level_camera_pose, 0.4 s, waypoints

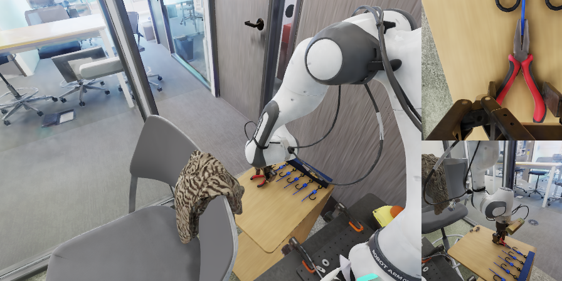R 169 797 596, -4 100 -2, 49 0 -87, 57. Camera 840, -6 67 74, 100 9 0
R542699399496600498549500413057

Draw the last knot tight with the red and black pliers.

R539699398496600498550501413017
